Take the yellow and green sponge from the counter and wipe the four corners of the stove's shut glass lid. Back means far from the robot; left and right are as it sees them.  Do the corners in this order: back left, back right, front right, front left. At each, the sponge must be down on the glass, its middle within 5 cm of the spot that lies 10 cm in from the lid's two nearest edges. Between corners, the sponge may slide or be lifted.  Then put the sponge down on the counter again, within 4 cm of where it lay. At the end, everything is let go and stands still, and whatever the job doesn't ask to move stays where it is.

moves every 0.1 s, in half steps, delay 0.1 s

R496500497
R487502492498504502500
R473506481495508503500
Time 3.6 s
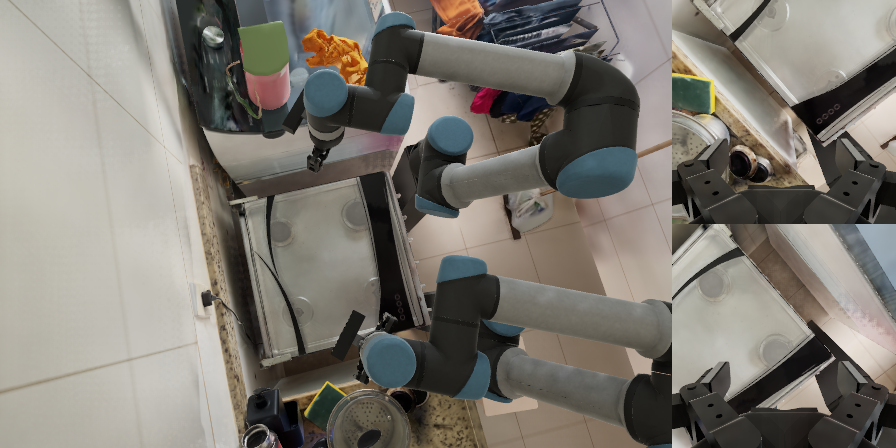C579 R496744342500600501548499588085 L521743230500600500548500588085

R453510465493512507500
R434516448490516508500
R415520428486522510500
R401526407484526511500
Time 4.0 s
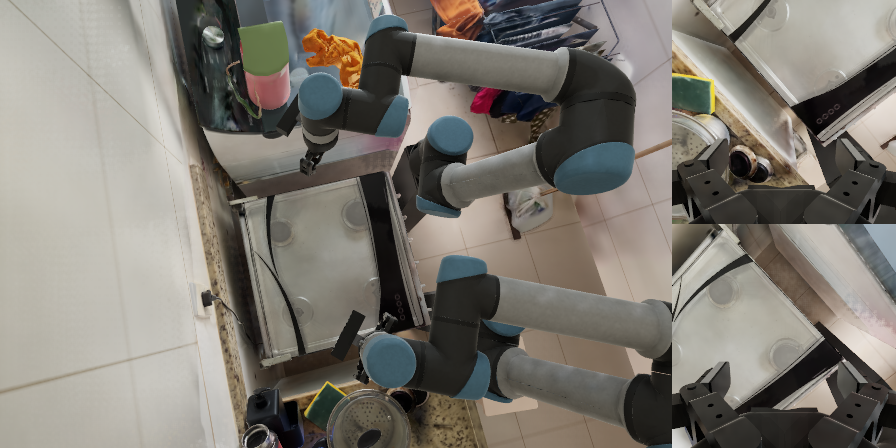C579 R490745338497600498553504585085 L521743230500600500548500588085

R388532387479530513500
R382540363476534512500
R378546342470538511500
R380554318466540508500
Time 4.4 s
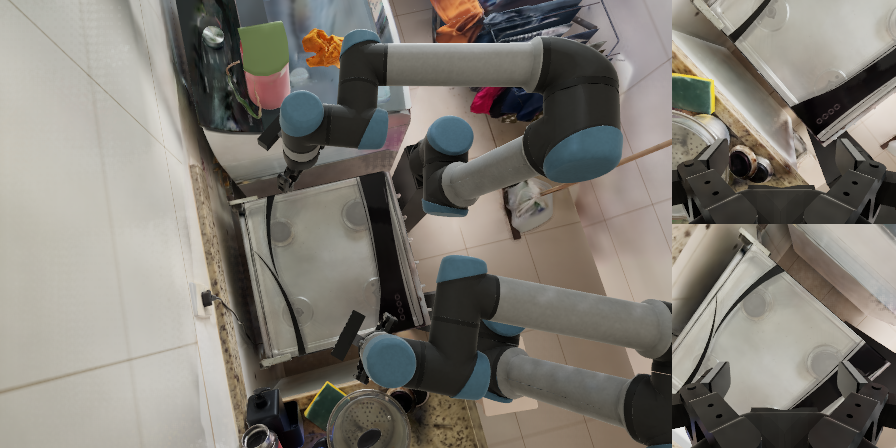C579 R477749324491599490563514576085 L521743230500600500548500588085

R386562297460542505500
R396570276459542501500
R412576257456542496500
R439562308464530496500
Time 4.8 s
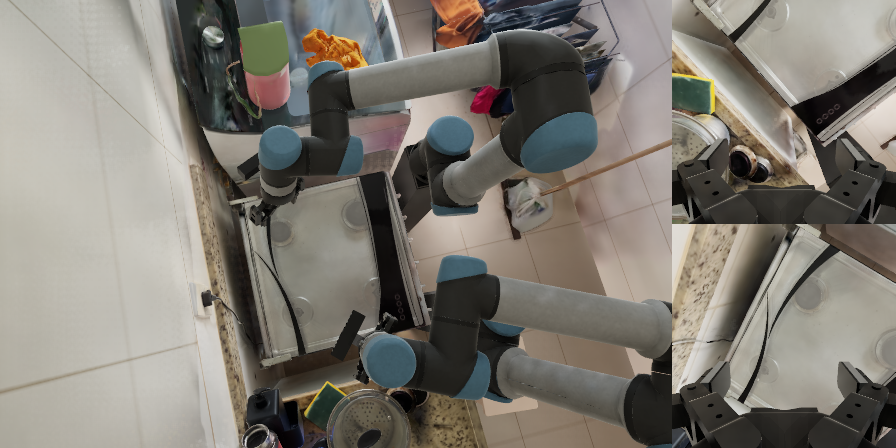C579 R463756300485596477575526561085 L521743230500600500548500588085

R455566297463530491500
R471572286462530487500
R486582262458532482500
R496568306466524484500
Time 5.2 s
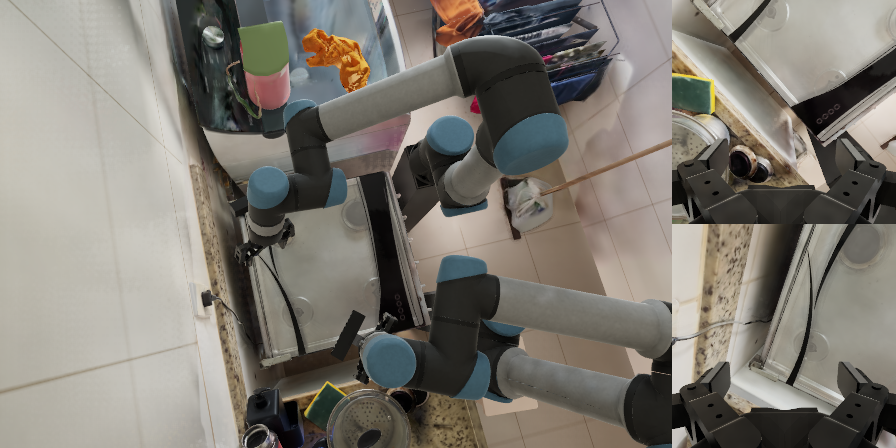C579 R457766272485591462584533544085 L521743230500600500548500588085

R512576295465524480500
R532582288464522475500
R551590271461524471500
R571598263460524464500
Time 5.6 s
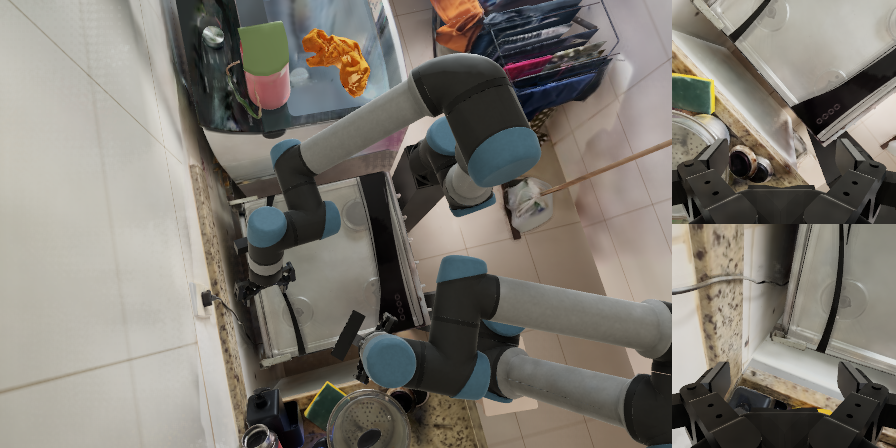C579 R458773250487586451590531532085 L521743230500600500548500588085

R563578316470518472500
R576578323471516468500
R587580331473514467500
R601584331474512465500
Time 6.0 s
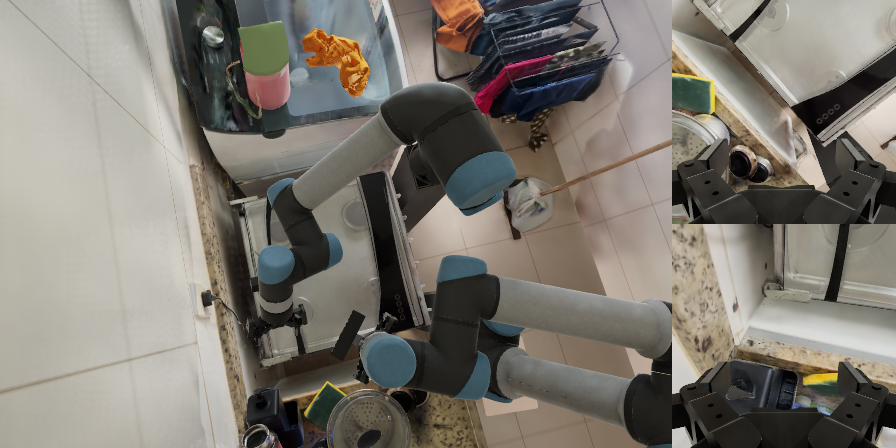C579 R466783226493580441595523520085 L521743230500600500548500588085

R613584335474512463500
R616582350478510464500
R613574370482508466500
R603564392485506469500
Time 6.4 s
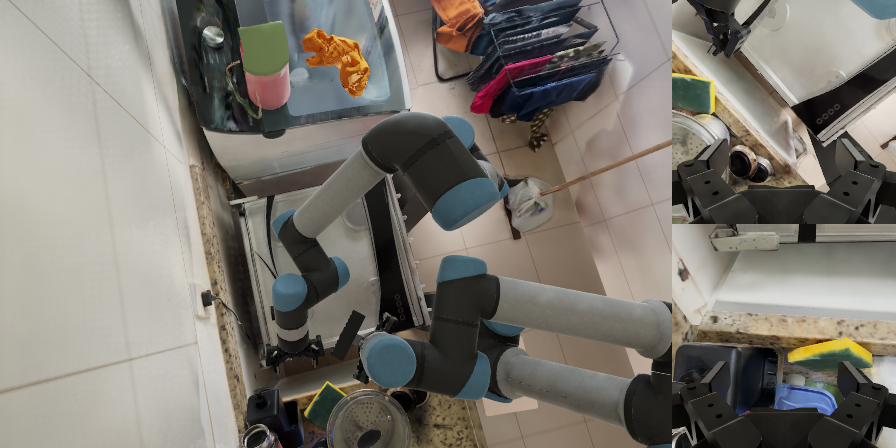C579 R478792207502574433598510514085 L521743230500600500548500588085

R586554416488504476500
R565540441491502480500
R544528461494500487500
R526518478497500491500
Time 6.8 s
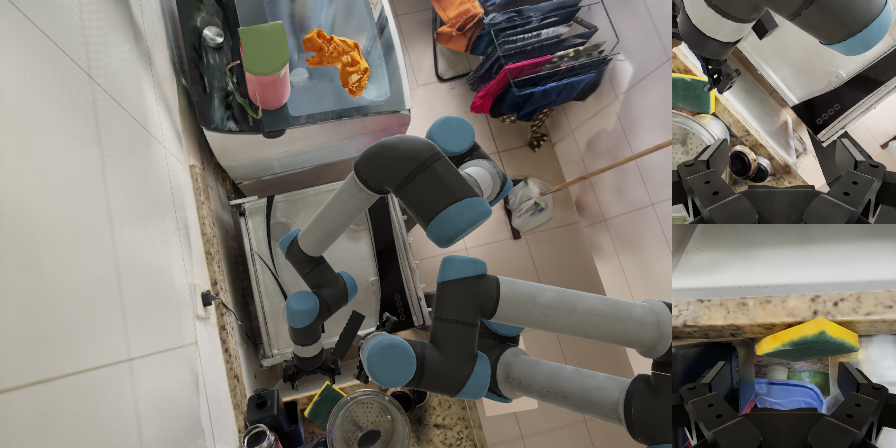C579 R488798198507570429599502512085 L521743230500600500548500588085

R516510489
R509508494
R507506497
R507506497
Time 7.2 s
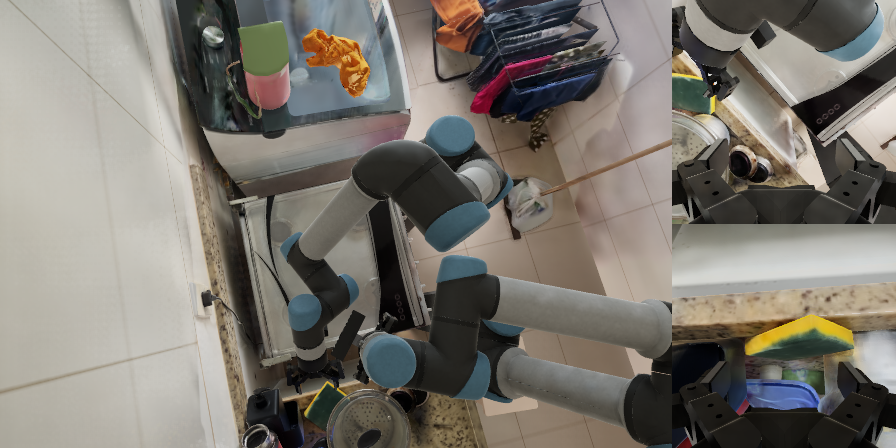C579 R489799196508570429599500512085 L521743230500600500548500588085

R504504499
R504502499
hold
hold
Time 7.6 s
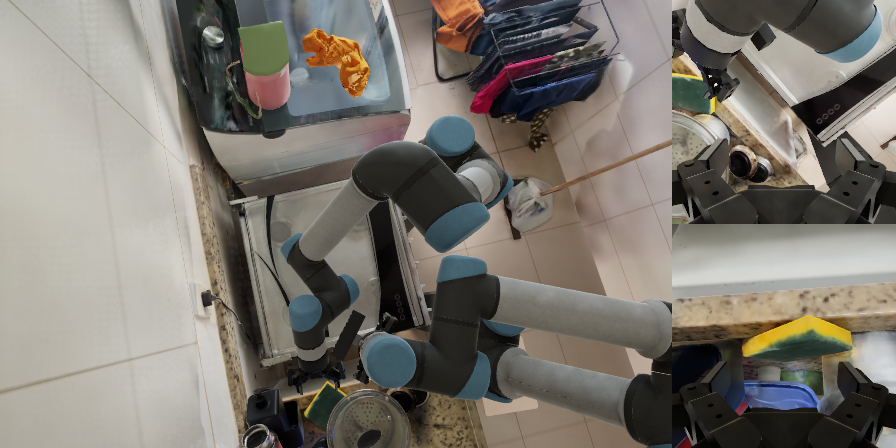C579 R490799196509570429599499512085 L521743230500600500548500588085

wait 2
R503500492498500500460
R507502483496500501460
R511502473494500501460
R512502466494500501461
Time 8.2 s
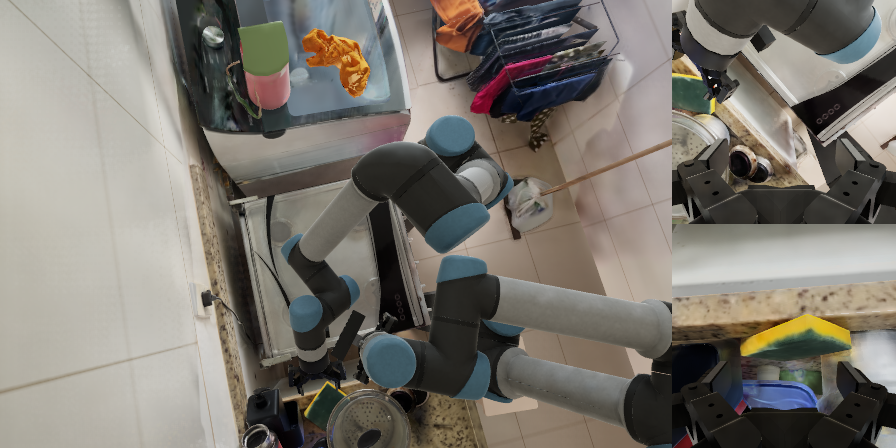C579 R490799195509569428599500512069 L521743230500600500548500588085

R513504462492500499475
R513504460492500499489
R515506460492500499500
R515508460492500499500
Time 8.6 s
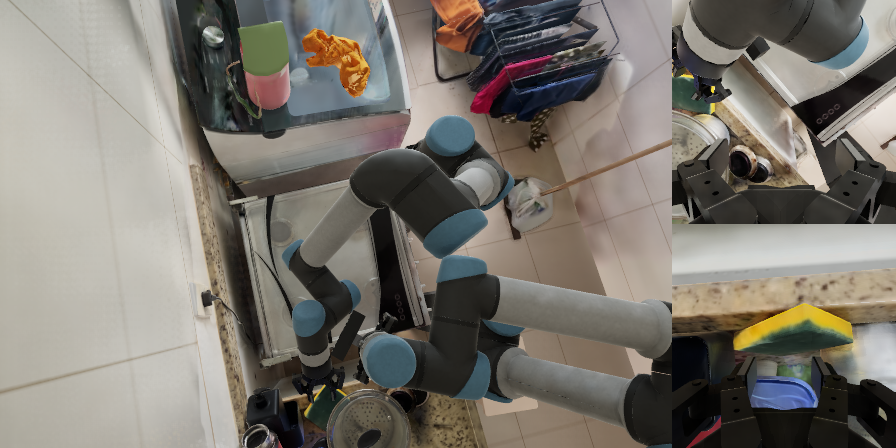C579 R492800190509567426599499512044 L521743230500600500548500588085

R515512462494500501500
R513516464
R512522468
R509528473
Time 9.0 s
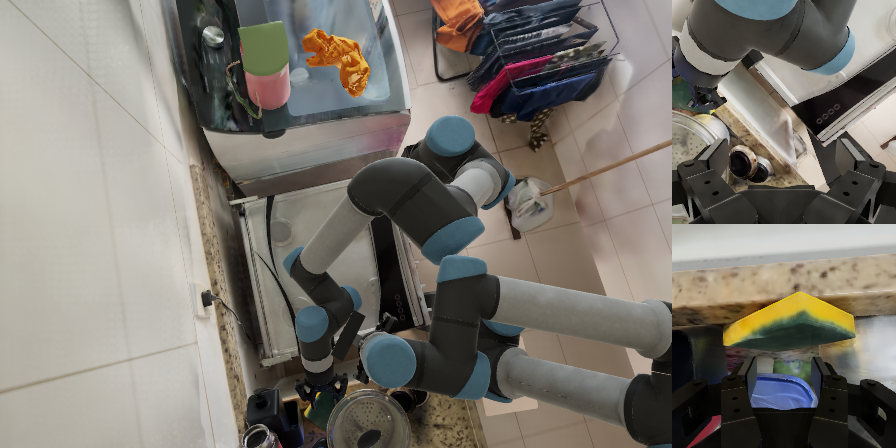C579 R494802186509565425599500512044 L521743230500600500548500588085

R506530479
R502532486
R502528490
R501526494
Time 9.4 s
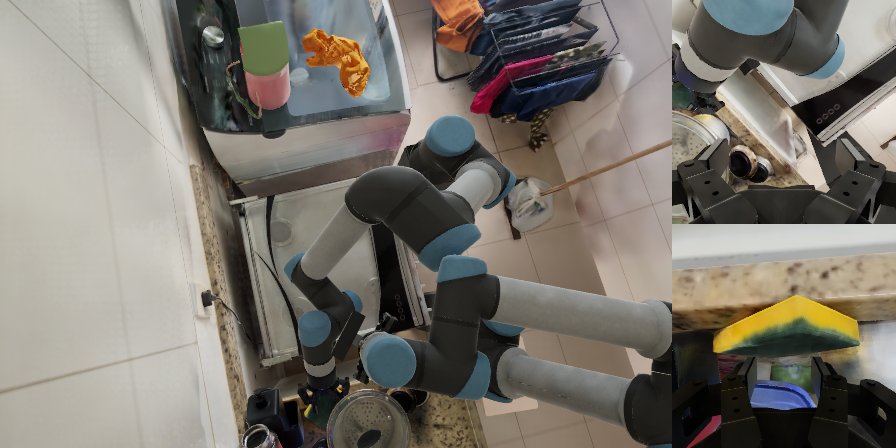C579 R495805184509565424599500512044 L521743230500600500548500588085

R498522498
R498518498
R497514504500490500500
R496510509500478500500
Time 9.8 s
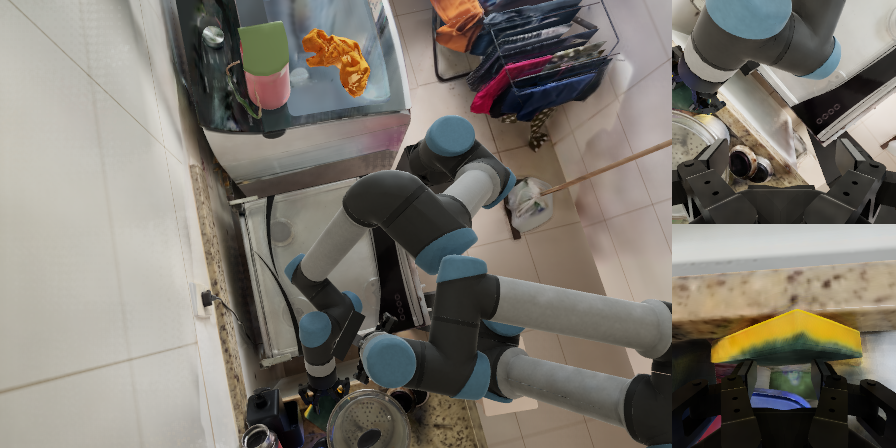C579 R495807183509565424599500512044 L521743230500600500548500588085

R496508513500468500500
R495506517500462498500
R492506521500458498500
R492506523500458498500
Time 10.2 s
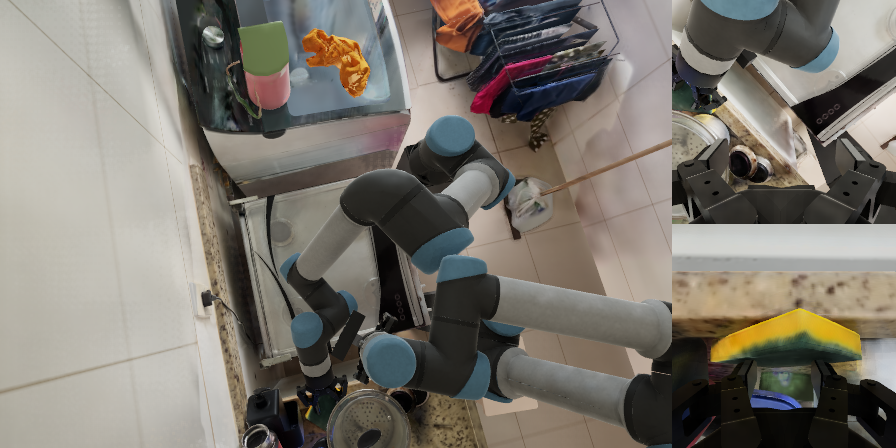C579 R495807184520564426597500526044 L521743230500600500548500588085

R490506525502456498500
R489506527502456500500
R489506528502456500500
R487506528502456500500
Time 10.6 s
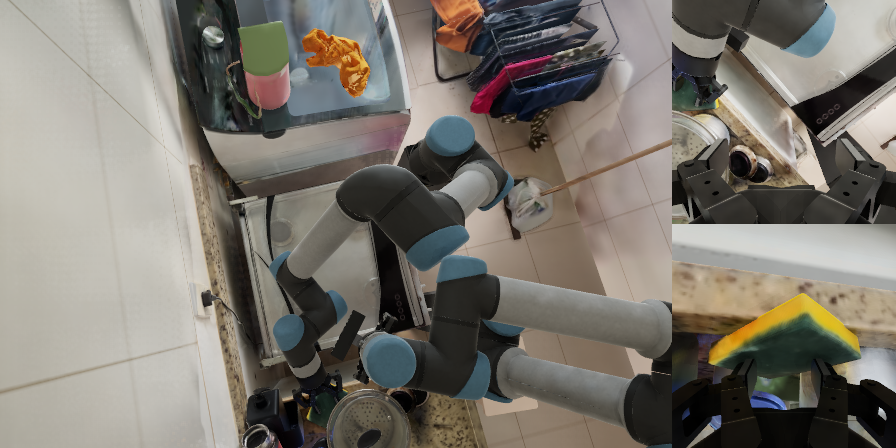C579 R495807186534564431590500544044 L521743230500600500548500588085

R490498525502468500500
R490492521502478498500
R490478521502488498500
R490466521
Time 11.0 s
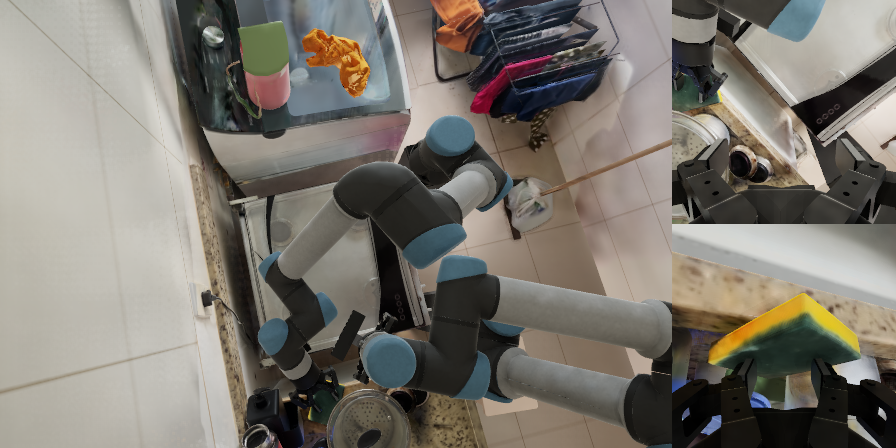C579 R495807188543564436583500556044 L521743230500600500548500588085

R492468521504514501540
R494472521506532501540
R496480522509548504540
R498486522509556504540
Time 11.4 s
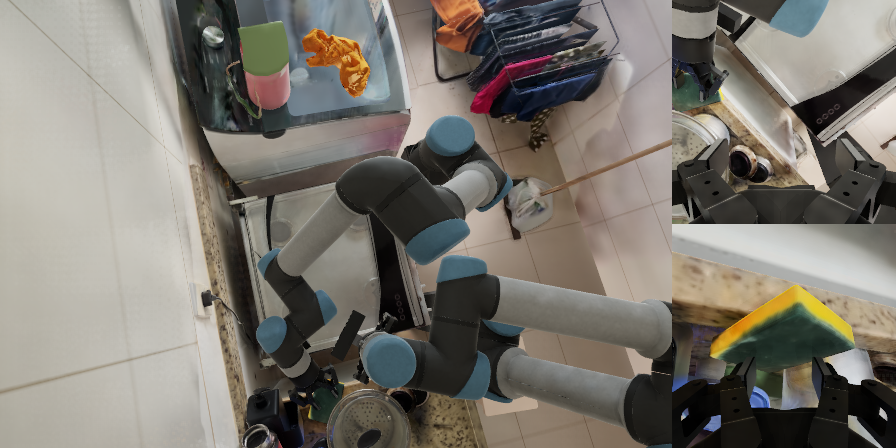C579 R494804190539565435587498550060 L521743230500600500548500588085

R501488518508548503525
R503488517508546503511
R503490517508544503500
R503490515508542503500
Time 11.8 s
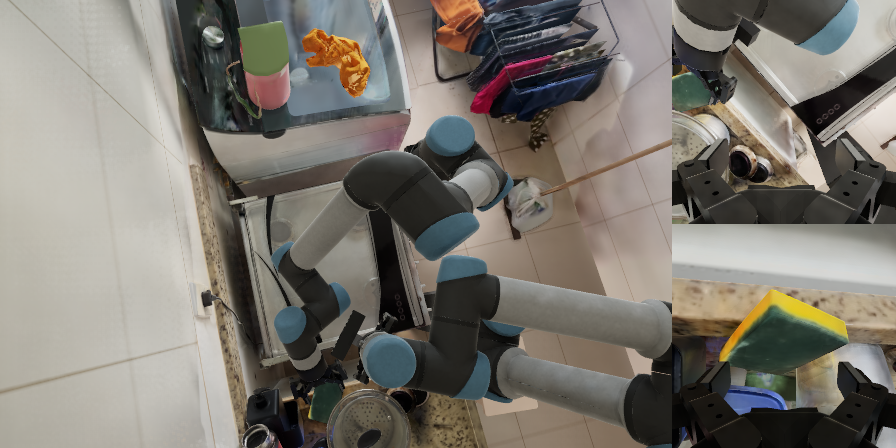C579 R494804192524568431595498531085 L521743230500600500548500588085

R503490515508542501500
R504490513506540501500
R504492513506538501500
R504492511506534503500
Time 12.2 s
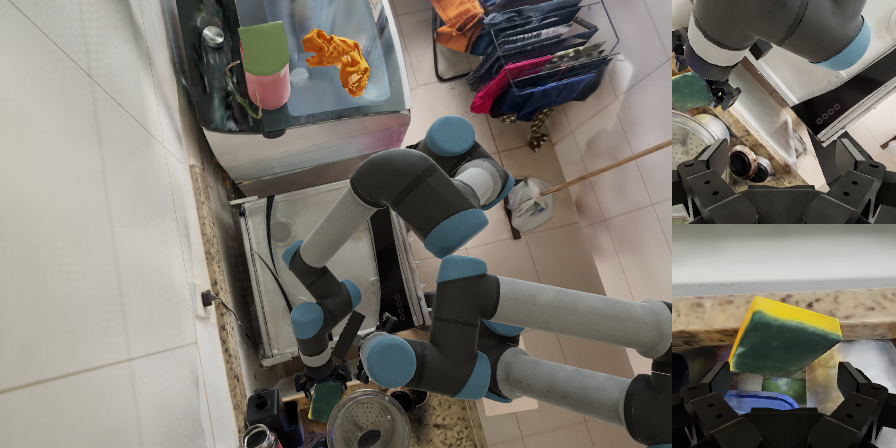C579 R495803194512571430599497514085 L521743230500600500548500588085

R502492511506530503500
R502492511506528503500
R502492511504526503500
R502492511504524503500
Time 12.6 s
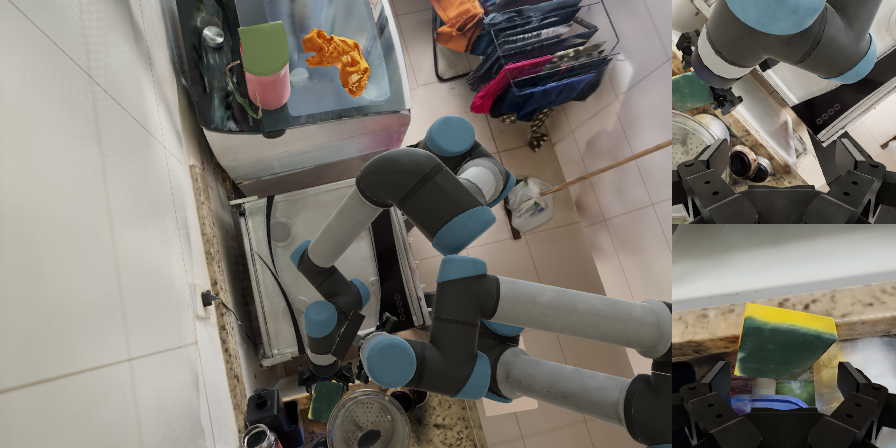C579 R495803195503573431600498502085 L521743230500600500548500588085

R503492509504524503500
R503492509504522503500
R503492509504522503500
R503492509504522503500
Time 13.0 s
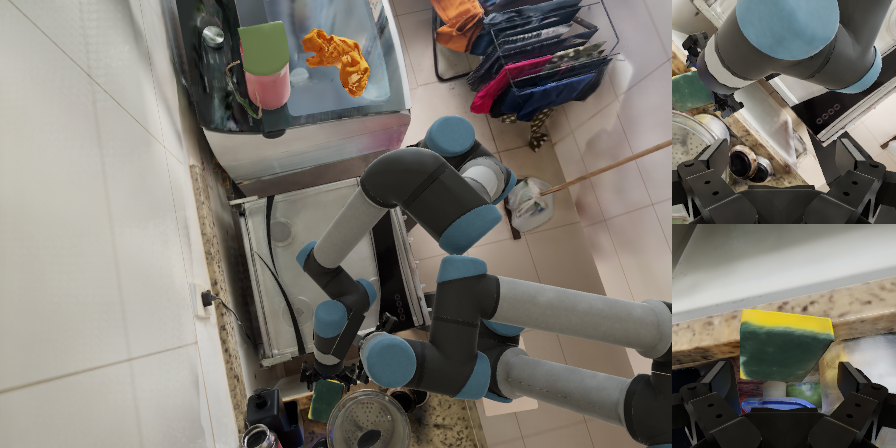C579 R496803196496574433600498492085 L521743230500600500548500588085

R503492509504522501500
R503492509504522501500
R503492509504522501500
R501492508504522503500
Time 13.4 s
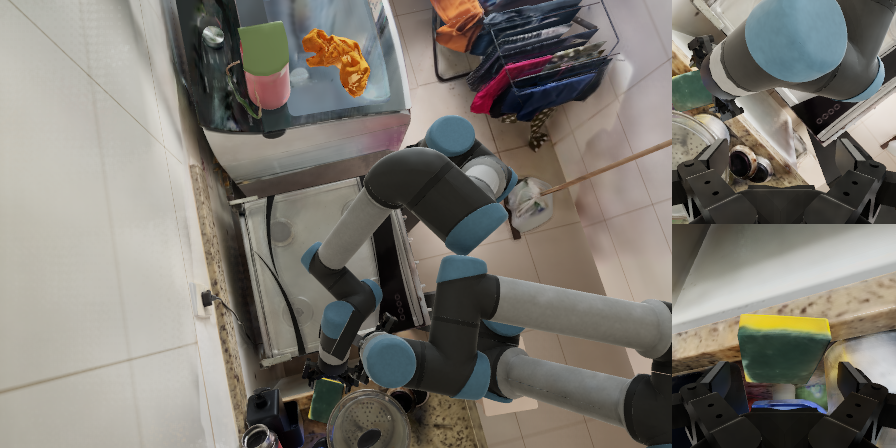C579 R496803196490575435599499483085 L521743230500600500548500588085

R501492506502516502500
R499492504502512502500
R499492504500506502500
R500492502
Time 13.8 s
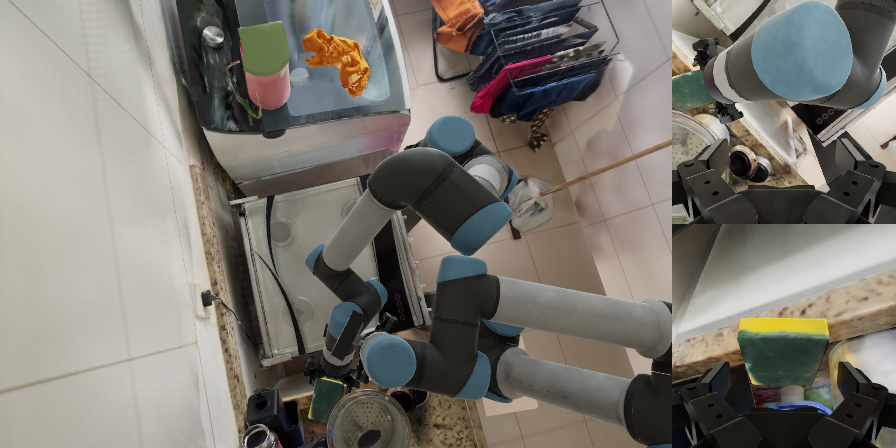C579 R496803197485576437597499477085 L521743230500600500548500588085

R500492502
R500492502
R500492502
R500494502
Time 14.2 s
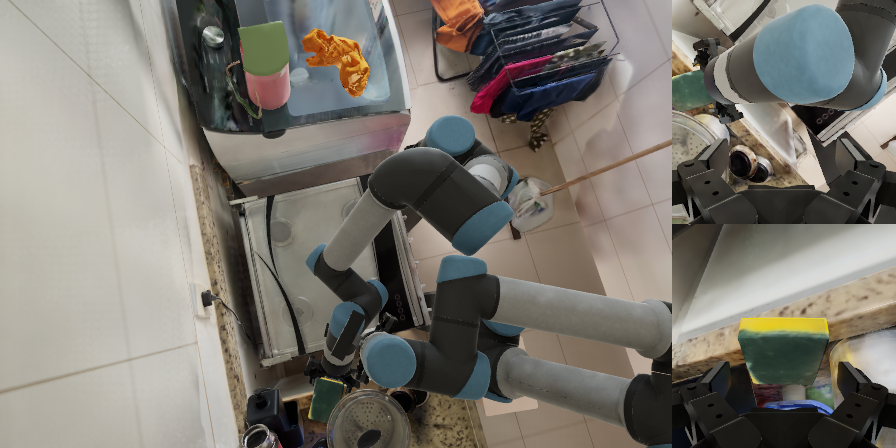C579 R496803197485576436597500476085 L521743230500600500548500588085

hold
hold
hold
hold
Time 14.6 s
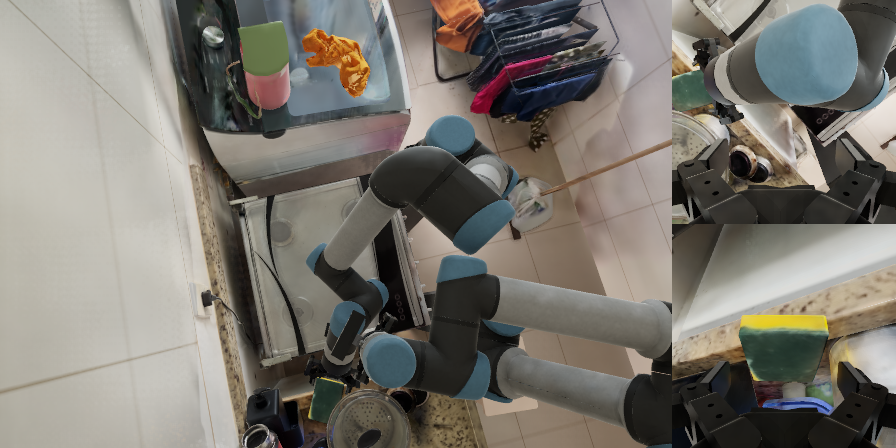C579 R496802197484575436597500476085 L521743230500600500548500588085

hold
R502512502
R503524507500498502500
R501534504
R502544502
R499550496
R498552489
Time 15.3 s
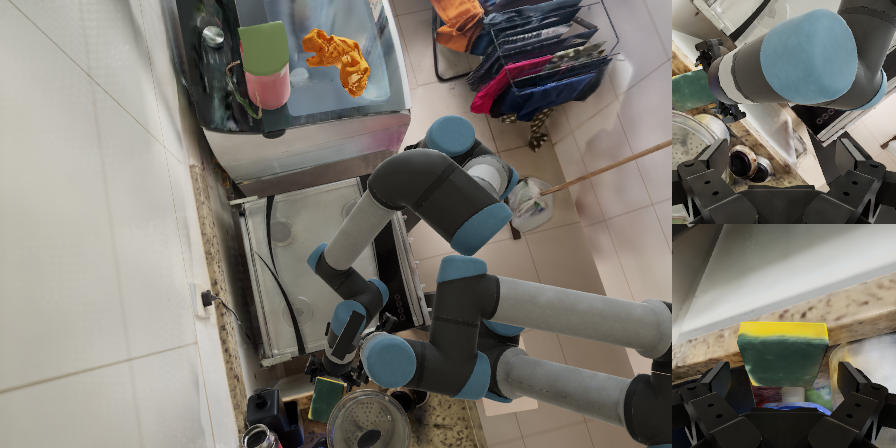C579 R496805198484575436597501477085 L521743230500600500548500588085

R496548487
R497540485
R496532487
R498526489
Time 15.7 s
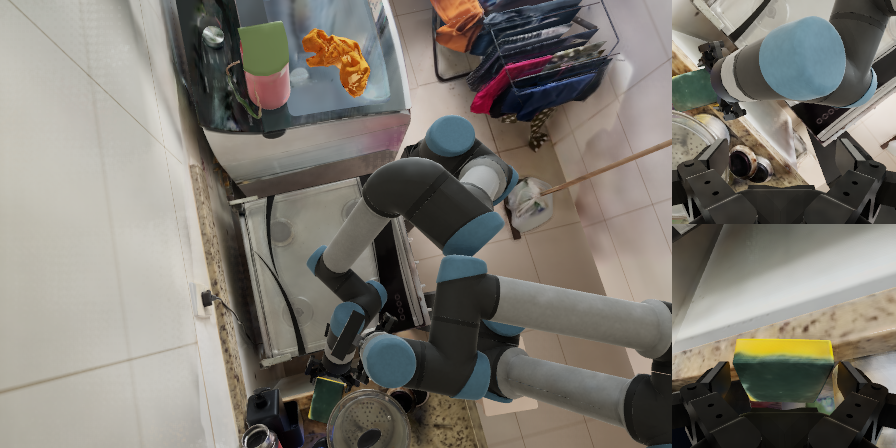C579 R496810196484575436597501477085 L521743230500600500548500588085

R497520491
R499514494
R499512496
R501508496
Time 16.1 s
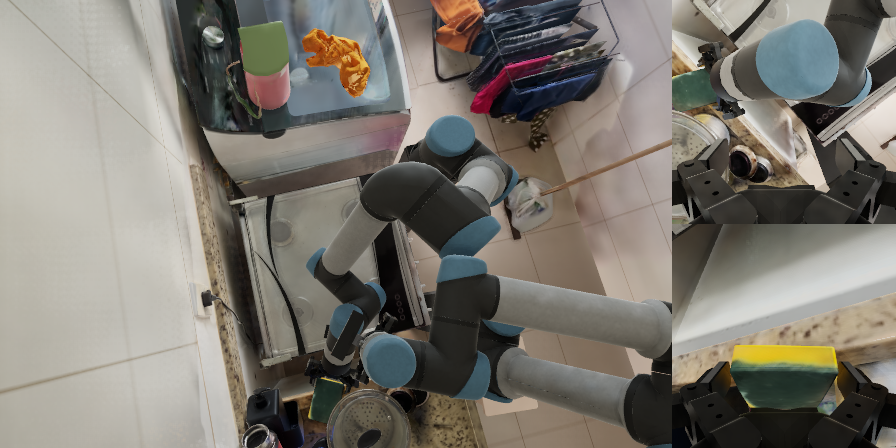C579 R496811196484575436597501477085 L521743230500600500548500588085

R500508498502500498460
R500506498502500498460
R500506498502500498460
R500504500500500500460
